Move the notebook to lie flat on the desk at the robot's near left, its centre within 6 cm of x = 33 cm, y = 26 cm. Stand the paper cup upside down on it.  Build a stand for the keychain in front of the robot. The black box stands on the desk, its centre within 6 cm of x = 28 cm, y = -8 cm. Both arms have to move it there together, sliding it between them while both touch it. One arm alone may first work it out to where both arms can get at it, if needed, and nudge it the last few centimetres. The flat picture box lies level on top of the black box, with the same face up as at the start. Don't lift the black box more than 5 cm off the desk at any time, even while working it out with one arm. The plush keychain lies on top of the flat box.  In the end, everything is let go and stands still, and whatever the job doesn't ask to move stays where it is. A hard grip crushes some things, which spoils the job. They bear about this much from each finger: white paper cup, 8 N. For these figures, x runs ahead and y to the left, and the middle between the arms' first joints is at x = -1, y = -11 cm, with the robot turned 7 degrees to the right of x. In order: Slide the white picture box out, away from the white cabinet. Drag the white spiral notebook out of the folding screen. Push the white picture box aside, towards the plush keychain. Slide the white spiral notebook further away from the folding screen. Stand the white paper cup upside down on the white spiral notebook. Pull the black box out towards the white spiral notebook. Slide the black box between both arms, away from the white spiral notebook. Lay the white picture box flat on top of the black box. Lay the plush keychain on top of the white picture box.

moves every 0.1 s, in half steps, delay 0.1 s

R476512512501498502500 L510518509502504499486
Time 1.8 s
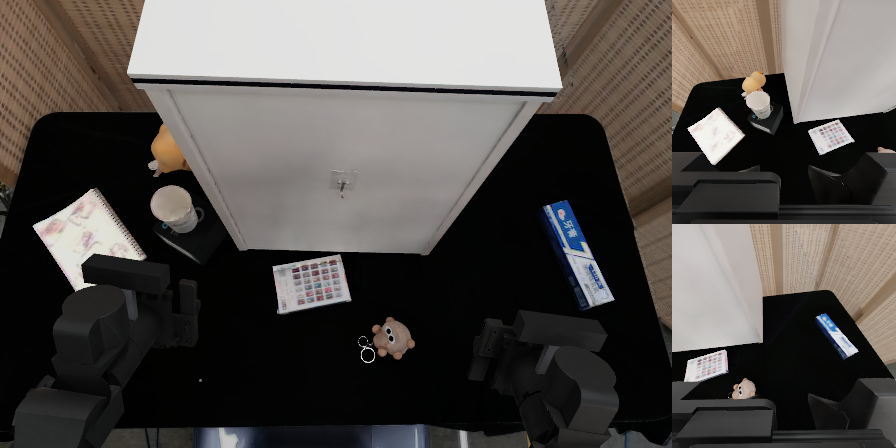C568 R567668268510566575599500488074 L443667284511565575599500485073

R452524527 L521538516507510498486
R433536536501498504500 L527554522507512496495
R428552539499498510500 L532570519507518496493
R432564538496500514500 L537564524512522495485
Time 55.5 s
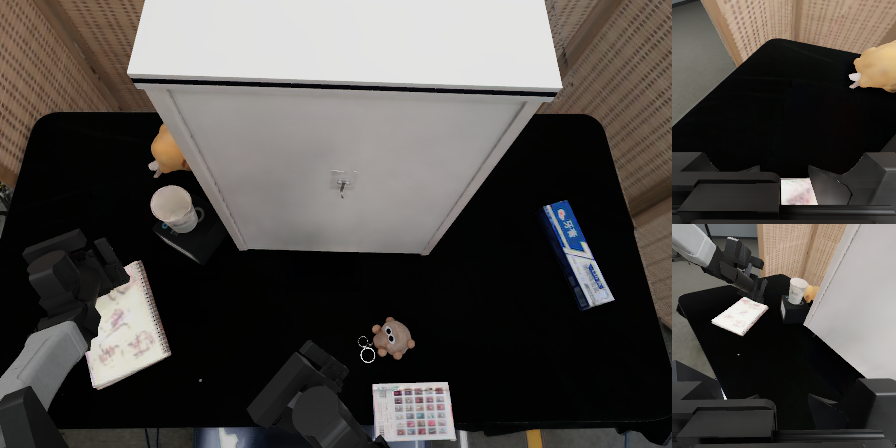C568 R487688259445558560565484575074 L384724309468564570591500542073

L536524433480502489500
L537526431480502489500
L536528435480502489500
L535528439478502488500
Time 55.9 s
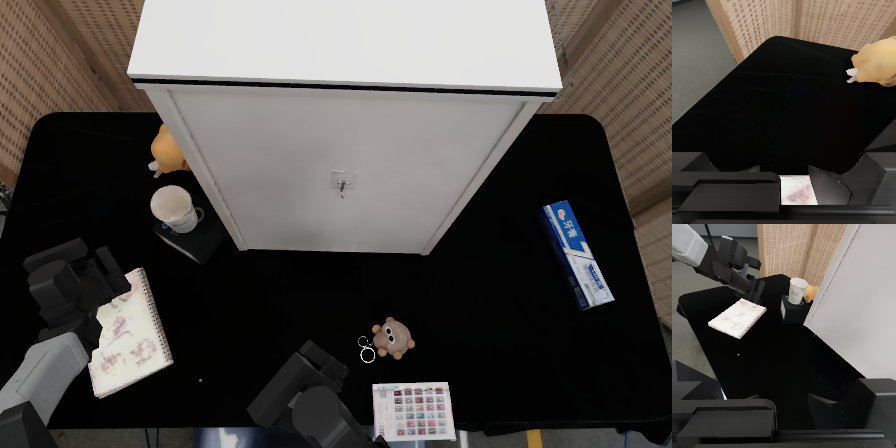C568 R487688259445558560565484575074 L386723304468564570591500542073

L533530445478502488500
L531530446478502488500
L530532448478502488500
L530532448478502488500
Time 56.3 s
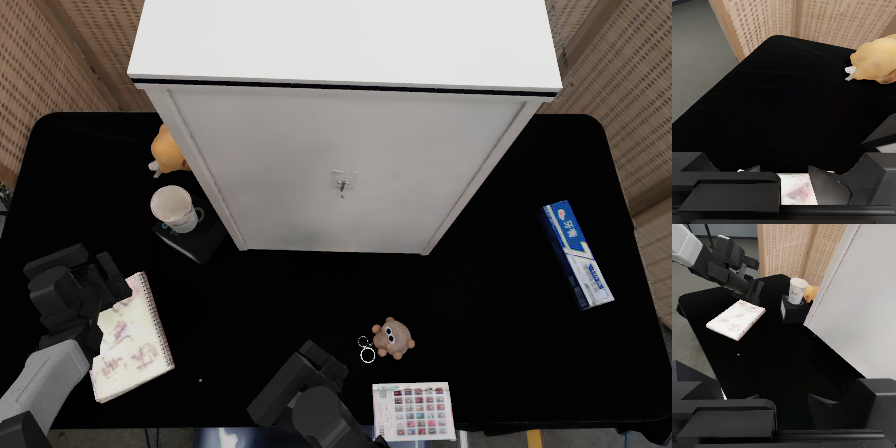C568 R487688259445558560565484575074 L386723302468564570591499542073

L525526459478502490500
L521520468478502490500
L516506477478504490500
L514490487478504490500
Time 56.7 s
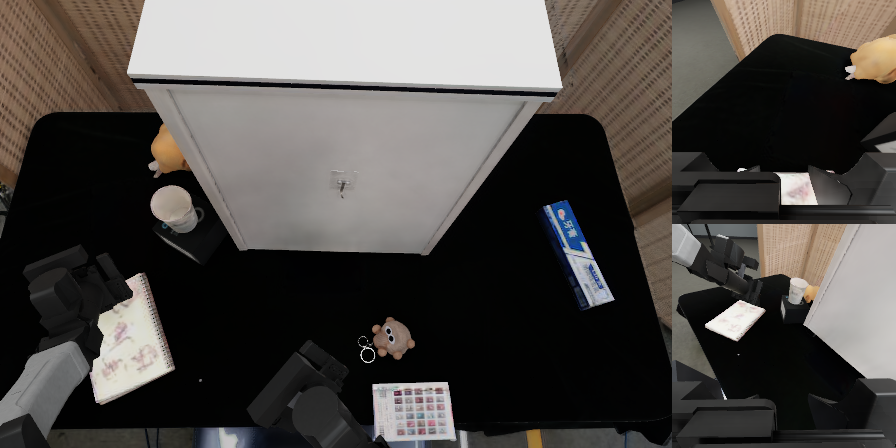C568 R487688259445558560565484575074 L387722302468566568590499543073

L510466492482504491500
L509440498487504495500
L533422509504512499500
L558406515518520501500
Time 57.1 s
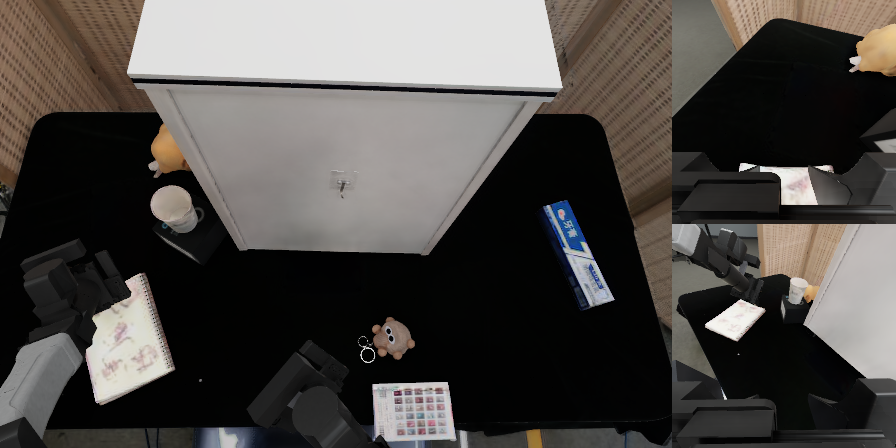C568 R487688259445559560564484575074 L388721300471572563590499543073

L575400520530530504500
L579410521536534503500
L573420523540538504500
L567424528542538505500
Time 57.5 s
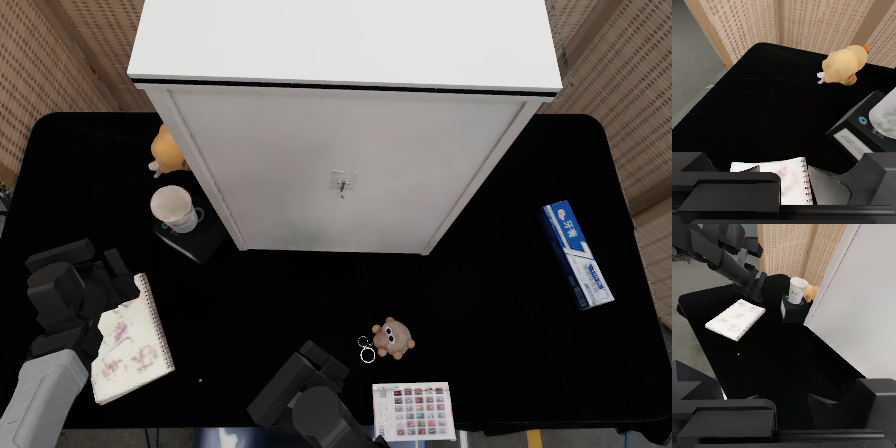C568 R487688259445559560564484575074 L398710301478563574595496531073

L565418536546540506500
L566410542550540507500
L568408547552542507500
L570408547554542508500
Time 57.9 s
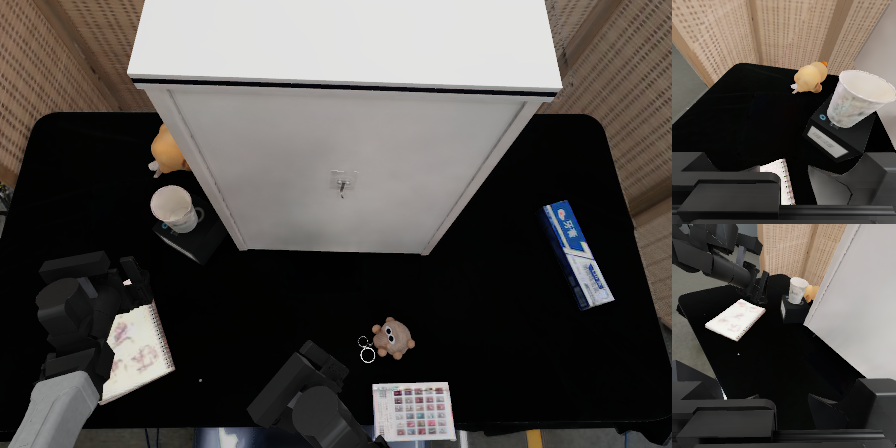C568 R487688259445559560564484575074 L407705304491550586599494514073

L573412552552542507500
L569416551549538509500
L558422546544532507500
L549434542536526505500
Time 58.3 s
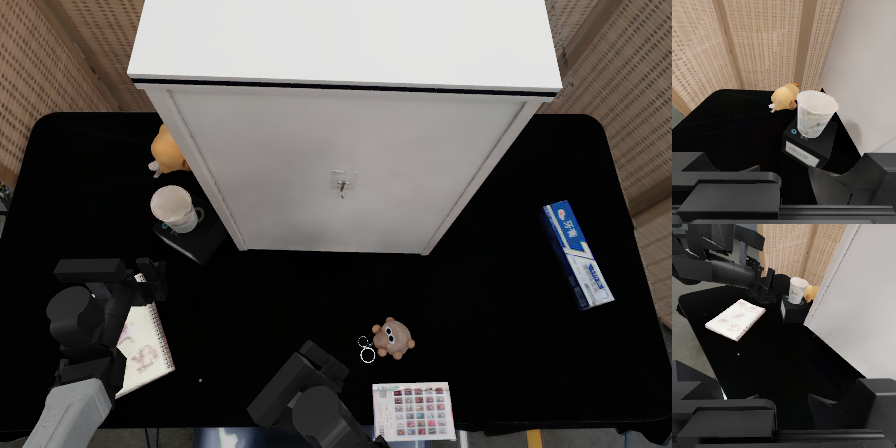C568 R487688259445559560564484575074 L417698310504532595600495497073

L540454535526522505500
L536466530520518503500
L532468527517516505500
L526464525517514505500
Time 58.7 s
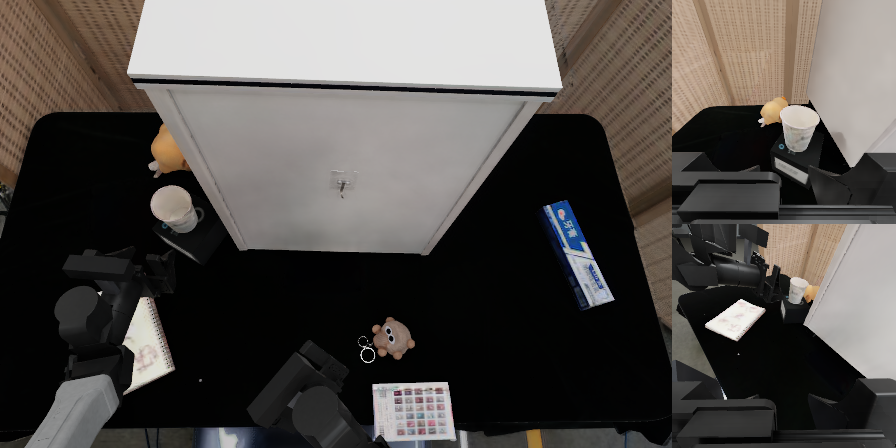C568 R487688259445559560564484575074 L421696313510525596599497490073

L525462525517514505500
L525464525516512502500
L525464525516512502500
L523462524516512502500
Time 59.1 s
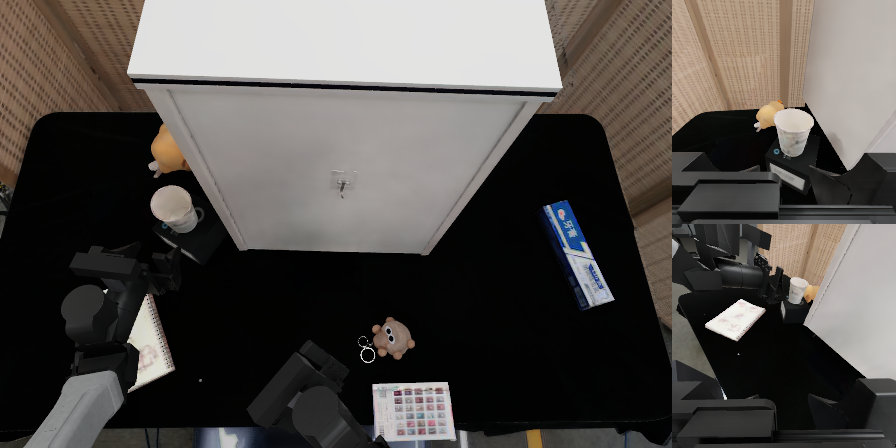C568 R487688259445559560564484575074 L423695315513522597599498487073

L517460521514510502500
L514460518512510503500
L512460518512508503500
L512460518512508503500
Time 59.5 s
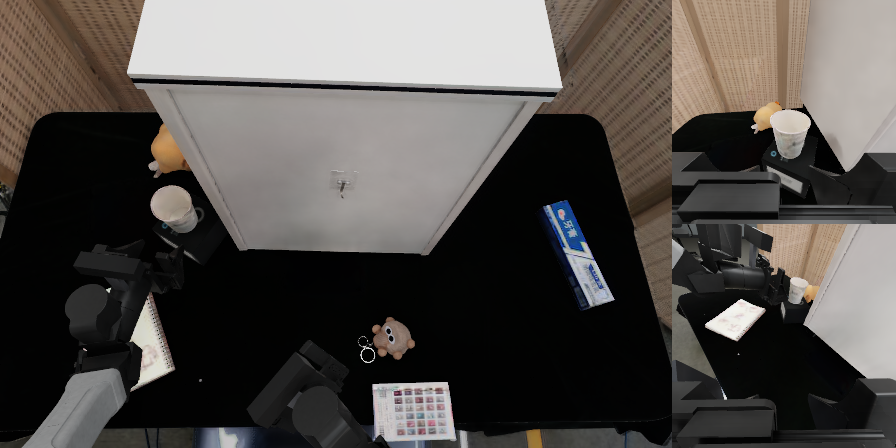C568 R487688259445559560564484575074 L424695316514521597599498486073

L512462516512508503500
L510462517512508503500
L509466515510506503500
L506476508508504502500
L504490501
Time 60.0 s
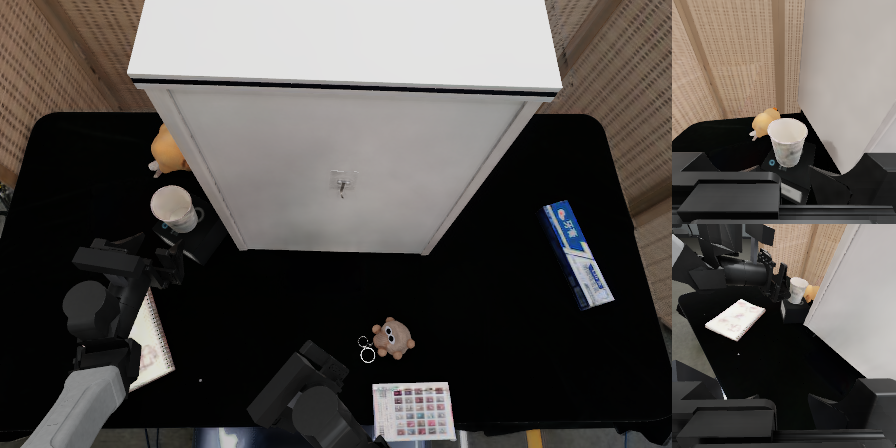C568 R487688259445559560564484575074 L425691318517516597599500483073

hold
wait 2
L505504520
L513508545
L517510562
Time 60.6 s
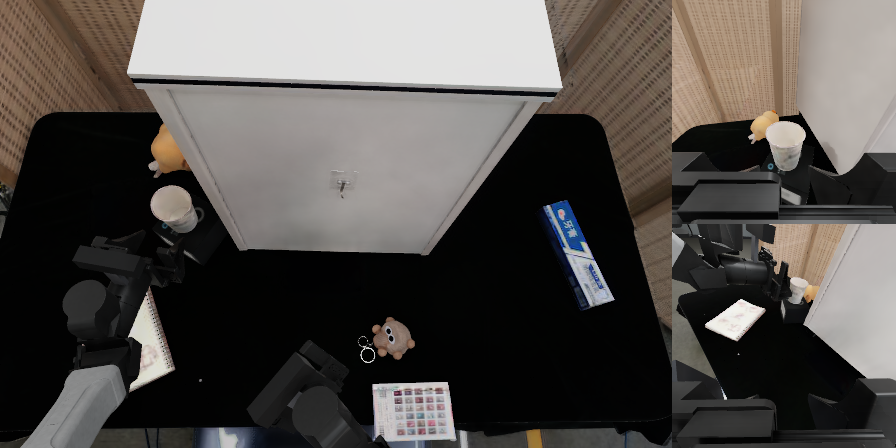C568 R487688259445559560564484575074 L426690319518516597598500482073

L513514568
L504516555
L500516549499494498500
L496514538497494497500
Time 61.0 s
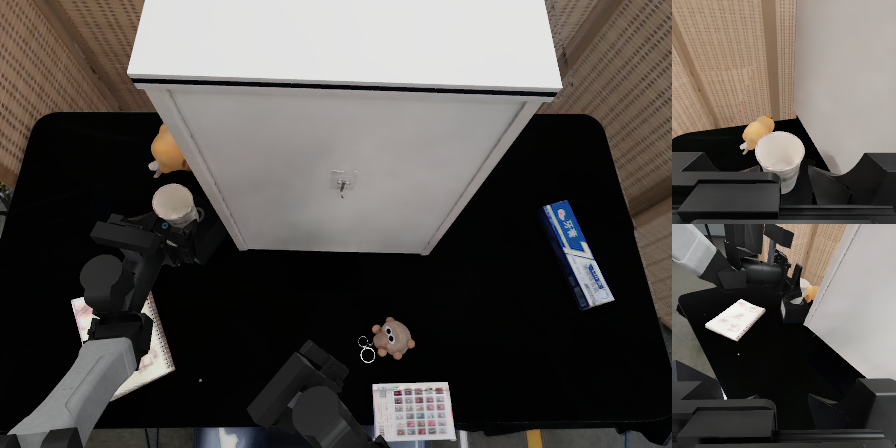C568 R487688259445559560564484575074 L430692330520515597598501479073

L497514534497494497500
L496512524497494497500
L497514520497494497500
L495518511495494497495
